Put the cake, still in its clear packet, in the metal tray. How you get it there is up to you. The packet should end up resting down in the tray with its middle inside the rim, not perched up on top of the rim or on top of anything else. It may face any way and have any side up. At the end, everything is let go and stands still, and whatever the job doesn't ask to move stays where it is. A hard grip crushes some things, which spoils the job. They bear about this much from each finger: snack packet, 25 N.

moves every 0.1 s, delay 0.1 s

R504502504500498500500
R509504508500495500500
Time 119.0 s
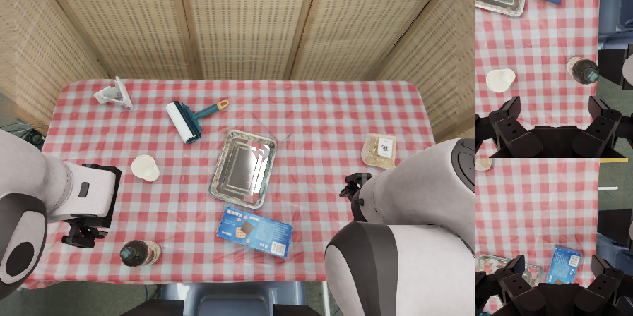C570 R562638266502600500498501400085e560553148 L439637269501600499496499400085e434553151

R521510519500489500500
R534516529499483500500
R548524541497476500500
R556530550496472500500
R561534557495470499500
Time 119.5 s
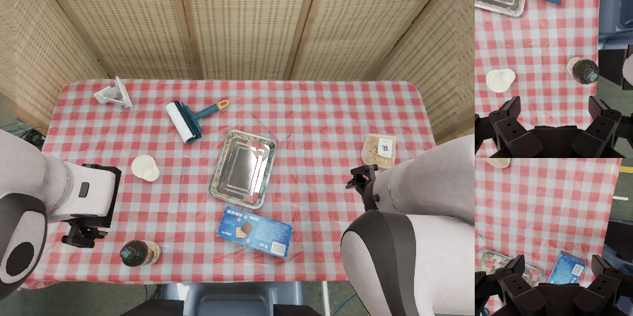C570 R572641274501600505519505402085e562550156 L439637269501600499496499400085e434553151

R562536561494470498500
R562537562494469498500
R560537562495468497500
R558538562496468498500
R556539561496468498500
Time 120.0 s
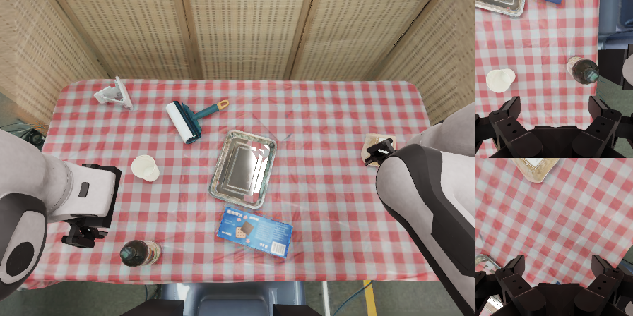C570 R595651293501600503555502416085e566546183 L439637269501600499496499400085e434553151

R553542560496469500500
R553545559497469500500
R552550558497469500500
R553554556497469500500
R549557551497470500500
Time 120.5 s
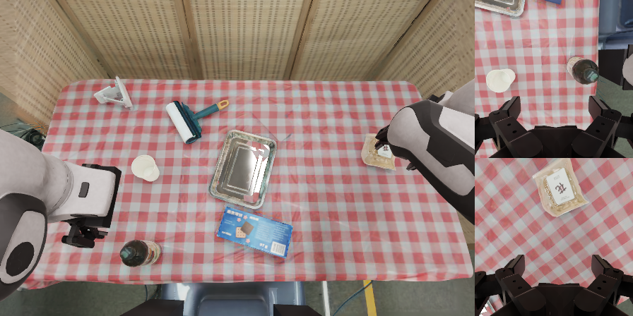C570 R613665312501600502583500445085e569552211 L439637269501600499496499400085e434553151

R545558547498472501500
R534554539499476501500
R525549533499480501500
R515537525499485501500
R509527519500490502500
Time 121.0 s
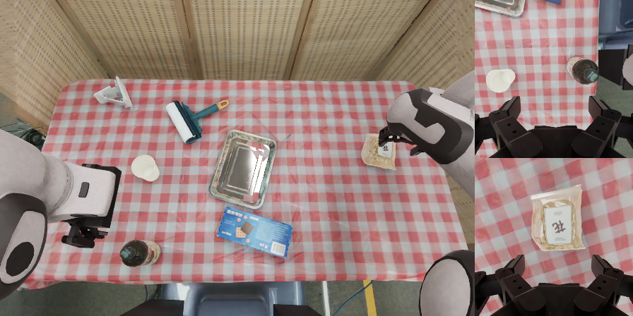C570 R626682323502600499596498471085e574562230 L439637269501600499496499400085e434553151

R504516514501494502500
R502510510501496502500
R501506507501498502500
R500506506
R500507505
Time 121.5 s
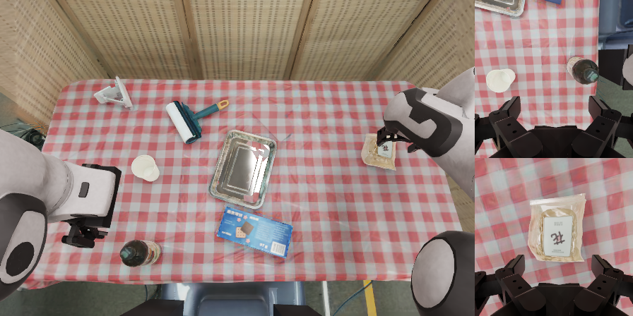C570 R627684325502600499597498476085e575566234 L439637269501600499496499400085e434553151

R499507504
R500507504
R501506503
R501504503
R501502502
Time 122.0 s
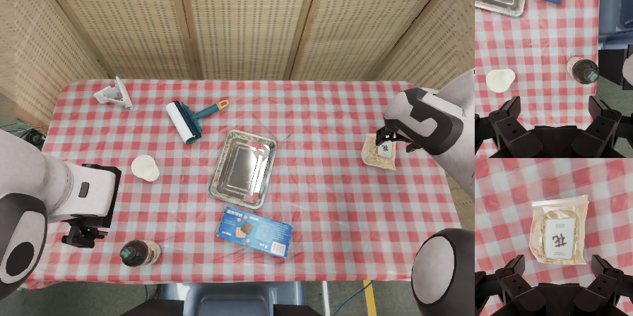C570 R627686326500600500597500477085e576567235 L439637269501600499496499400085e434553151

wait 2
R499498499
R499498498
R499498498
R499498498
R499498498
R499498498
R499498498
R504509505500499500500
R509521512
R509532513500498500500
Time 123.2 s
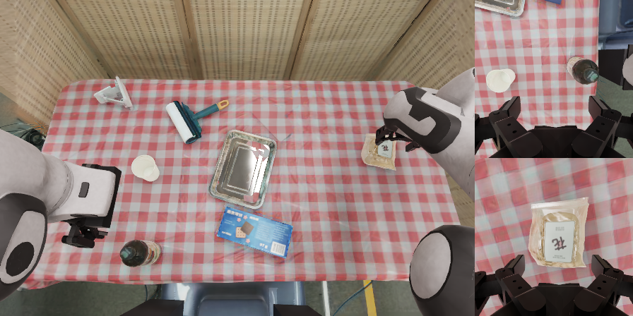C570 R627687327500600500597500477085e577569237 L439637269501600499496499400085e434553151

R510542513
R508546511
R506545510
R505538509
R504531508
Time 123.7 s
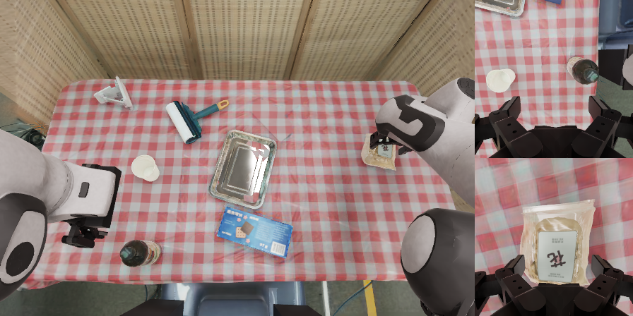C570 R629701329499600499598500478085e579574241 L439637269501600499496499400085e434553151

R504521508
R504515507
R504509507501499499486
R503506506501499499486
R503504506501499499486
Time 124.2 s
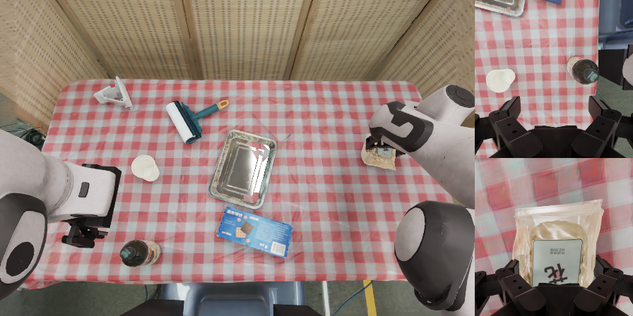C570 R629705329500600499598500478072e580578244 L439637269501600499496499400085e434553151

R503505506
R503505505
R503505505
R503505505
R502505504
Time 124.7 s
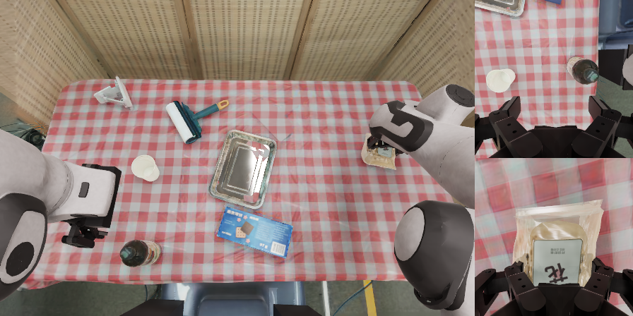C570 R629705330500600499598500479070e580578244 L439637269501600499496499400085e434553151

R502505502
R501505501
R501505500
R500504499
R500495499
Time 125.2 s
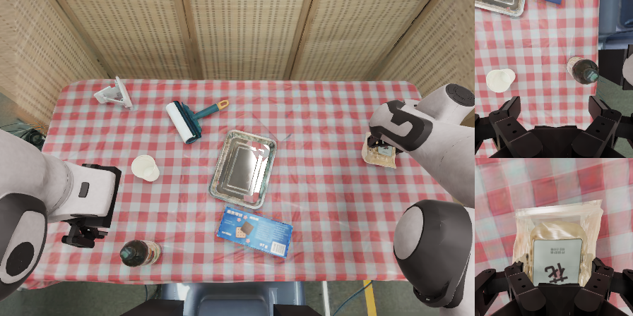C570 R630706331500600500598500479070e580579245 L439637269501600499496499400085e434553151

R500486499
R500469499
R500453499
R500454498
R499459494
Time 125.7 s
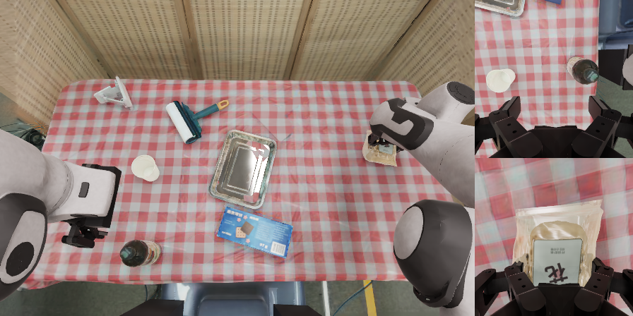C570 R630702333500600501598500479070e580578244 L439637269501600499496499400085e434553151

R498467490
R498476487
R498480487
R498482488
R498484491
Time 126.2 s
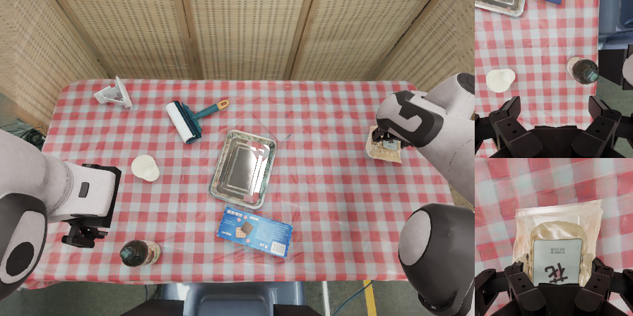C570 R630697332500600500598500480070e580575242 L439637269501600499496499400085e434553151

R498488493
R498494496
R498499498
R499503501
R500504502
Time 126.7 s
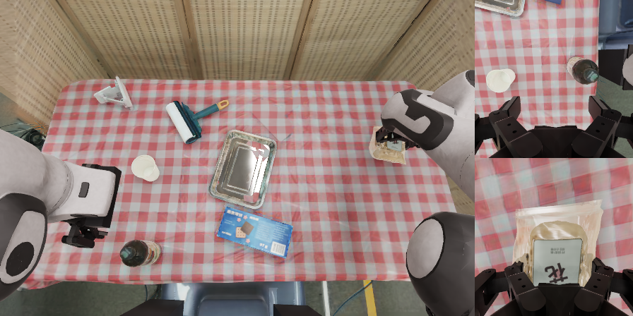C570 R629693330500600500598500479070e579572239 L439637269501600499496499400085e434553151

R501503503
R502503504
R503502504
R503502504
R503502504
R503503504
R502503504
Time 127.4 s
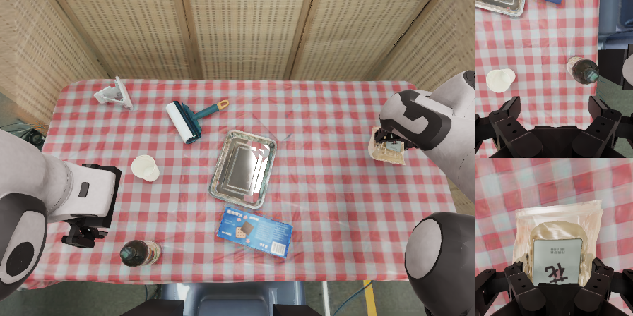C570 R629693330500600500598500479070e579572240 L439637269501600499496499400085e434553151

R502503503
R501502503
R501501503
R501500502
R496495501
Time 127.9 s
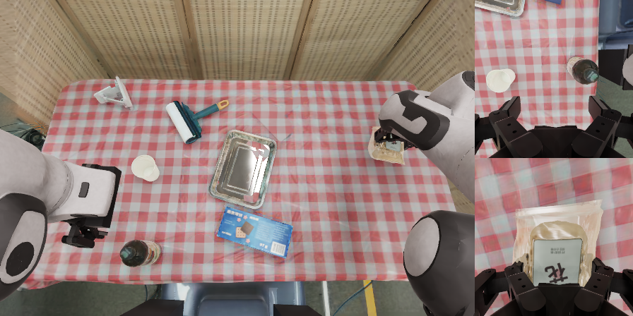C570 R630694330501600500598499479070e578573240 L439637269501600499496499400085e434553151

R491491499
R473487497
R456483493500501501500
R434482489
R419482482500502501500
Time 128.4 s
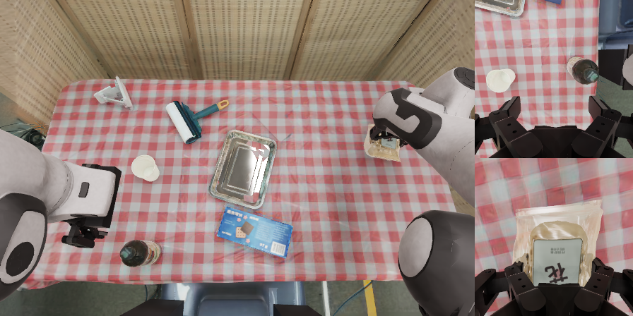C570 R622693333501600500598499478070e575571239 L439637269501600499496499400085e434553151

R410484477
R407487473
R408489472
R411490471501501502500
R413491472
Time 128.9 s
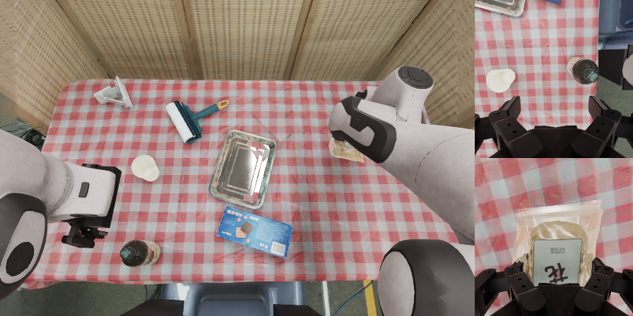C570 R590691330502600499597498477070e564565234 L439637269501600499496499400085e434553151

R415491472501502502500
R415491473
R416491473
R416491474500501501500
R417491474
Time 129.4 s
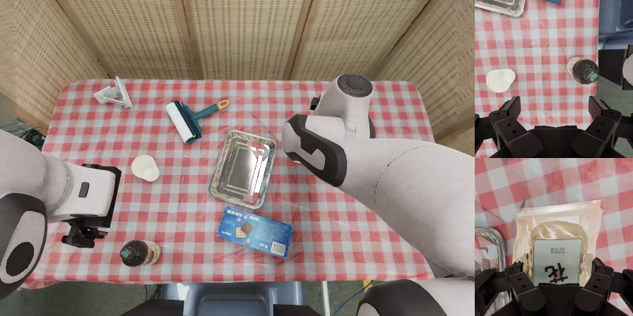C570 R557691325501600499597499475070e556561229 L439637269501600499496499400085e434553151

R418491475
R419492476501501501500
R425493476
R430494477501502501500
R443496479
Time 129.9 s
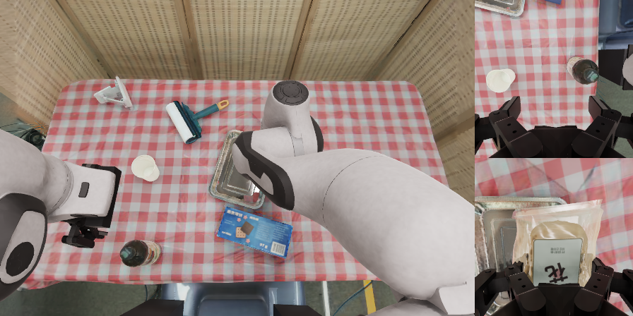C570 R526691320500600500596500473070e548560227 L439637269501600499496499400085e434553151

R454498482
R470500486
R482502490
R492502493
R497502494
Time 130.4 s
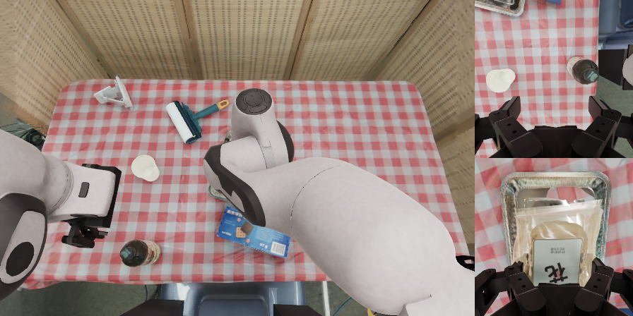C570 R513691316500600500596500472070e544560226 L439637269501600499496499400085e434553151

R499502495
R499502495
R499501495
R499501495
R499501494
R499501495
R500500495
R502499497
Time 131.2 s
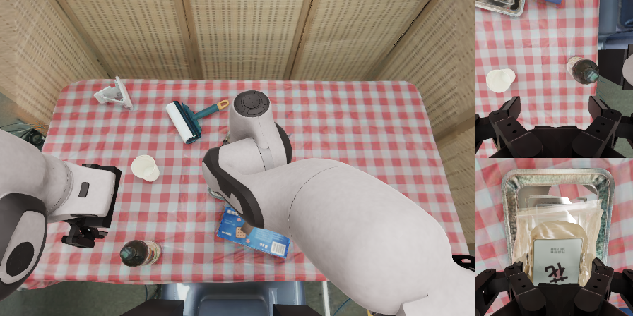C570 R512692315500600500596500473070e544560226 L439637269501600499496499400085e434553151

R502498498
R502497499
R501497499
R500497499
R500497499
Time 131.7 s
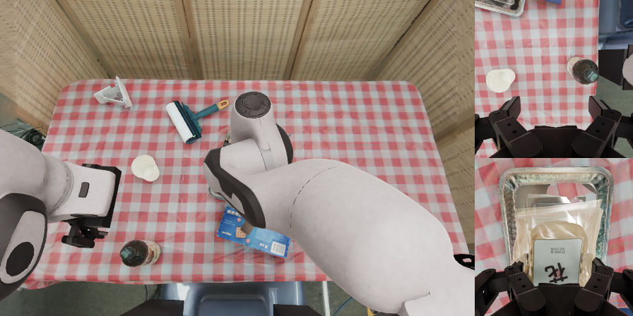C570 R512692315500600500596500472070e544560226 L439637269501600499496499400085e434553151

R500497499
R500497499
R500497499
R500498498
R501499498
R501500498
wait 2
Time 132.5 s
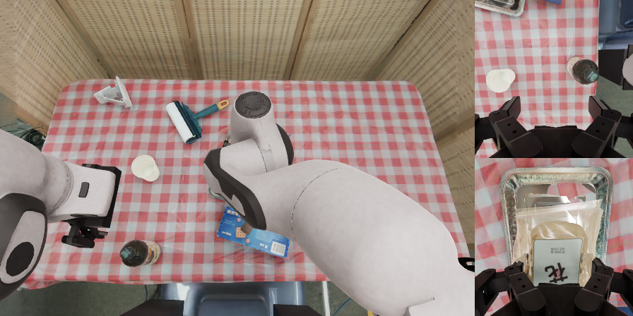C570 R513691315500600500596500472070e544560225 L439637269501600499496499400085e434553151

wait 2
R500510501
R500518501
R500525501
R499528503
R498527505
R498526506
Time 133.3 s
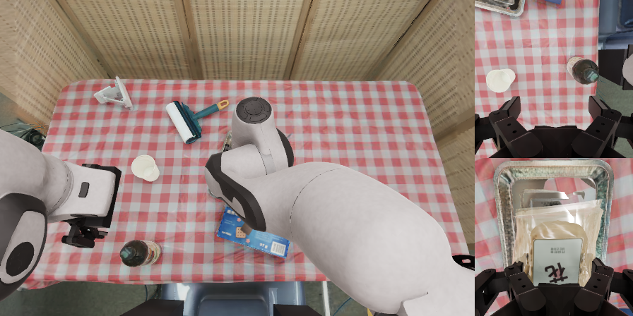C570 R513695313500600500596500472070e544560226 L439637269501600499496499400085e434553151

R497523507
R497521507
R497520508
R497520508
R498520508
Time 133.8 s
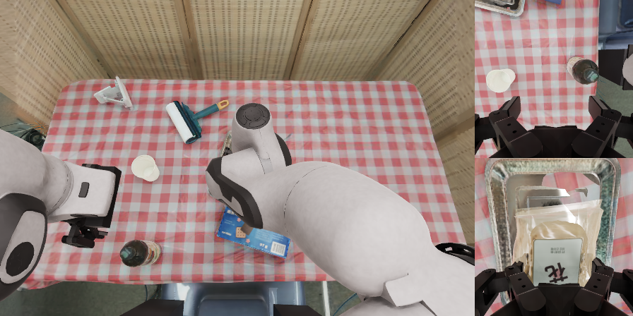C570 R513700313500600500596500472070e543562228 L439637269501600499496499400085e434553151

R498518508
R498515508
R498513508
R497511509
R497509508
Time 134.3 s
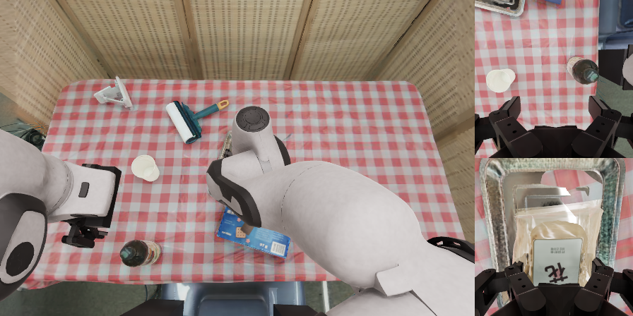C570 R513702313500600500596500472070e543564230 L439637269501600499496499400085e434553151

R498507508
R498504506
R499501504
hold
R500498499
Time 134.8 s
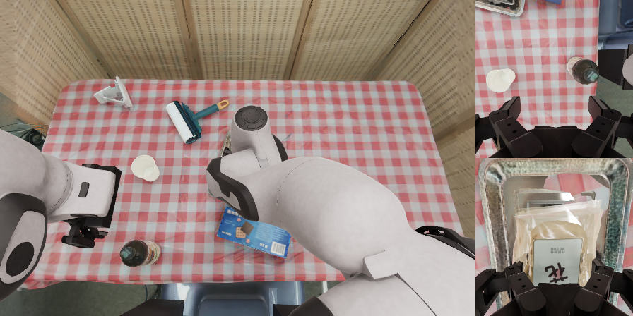C570 R512705316500600500596500472070e542566232 L439637269501600499496499400085e434553151

R500498498
R501498497
R501498497
R501498497
R501498497
R501498497
R501498497
R501498497499500500515
R501498497499500500515
R501498497499500500514
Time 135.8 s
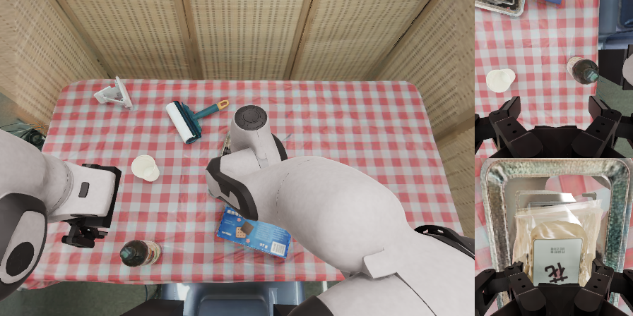C570 R512705316500600500596500472083e542566232 L439637269501600499496499400085e434553151

R501498498
R501498498
R500498498
R500498499
hold
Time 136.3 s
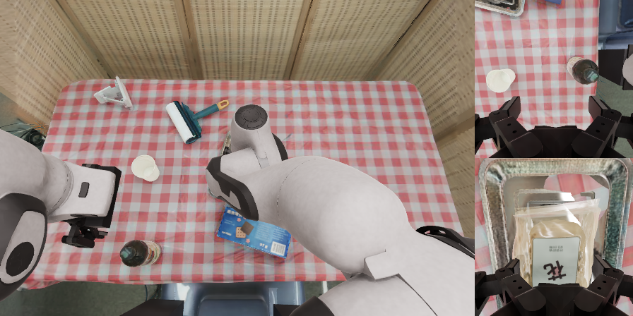C570 R513704315500600500596500472085e542565232 L439637269501600499496499400085e434553151

hold
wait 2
R500490499
R500479499
R500460500
R500444500
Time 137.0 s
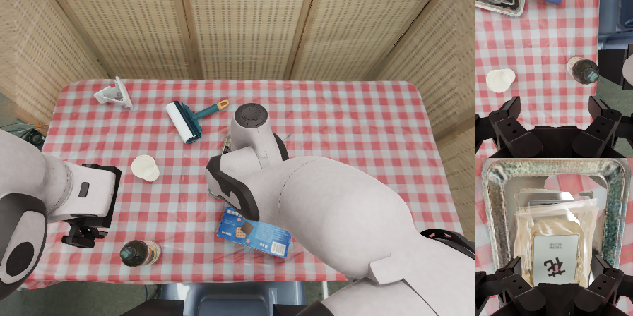C570 R513701315500600499596500472085e543563229 L439637269501600499496499400085e434553151

R500434500
R500430499
R500450499
R500473500
R500494501
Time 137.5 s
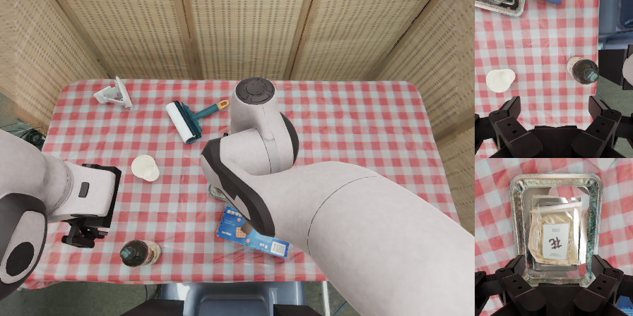C570 R513677315499600500596501472085e547556220 L439637269501600499496499400085e434553151

R500506501
R500510501
R499508503
R498506505
R498505506
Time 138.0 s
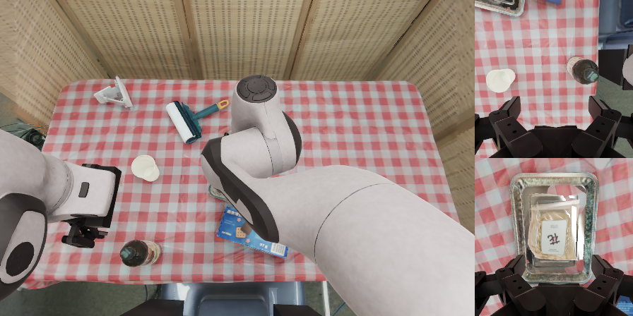C570 R513678314500600499596500472085e547555218 L439637269501600499496499400085e434553151

R498504507
R499502506
R499501506
R499499505
R499499503
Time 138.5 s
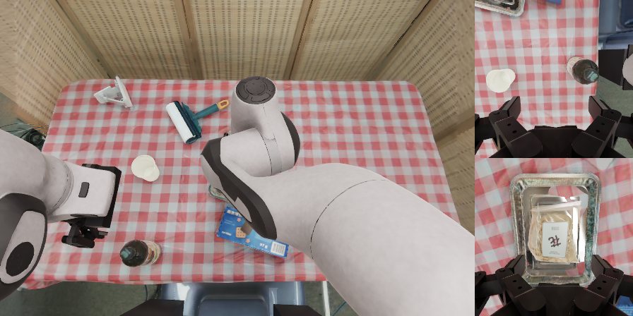C570 R513679315500600500596500472085e547556219 L439637269501600499496499400085e434553151

hold
hold
hold
hold
hold
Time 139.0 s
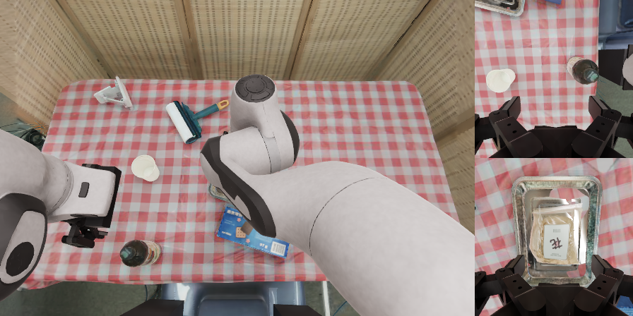C570 R512679316500600500596500473085e547556220 L439637269501600499496499400085e434553151

hold
hold
hold
hold
hold
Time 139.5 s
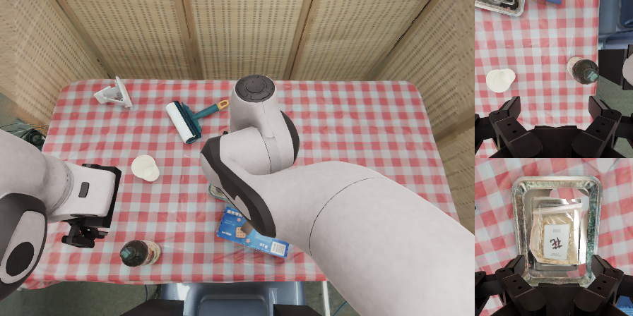C570 R512679315500600500596500473085e547556220 L439637269501600499496499400085e434553151

hold
hold
hold
hold
hold
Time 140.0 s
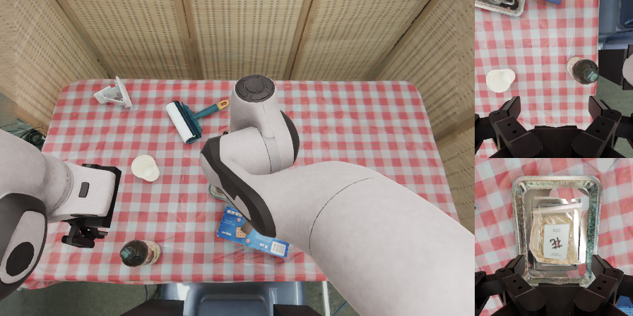C570 R512679315500600500596500473085e547556220 L439637269501600499496499400085e434553151

done
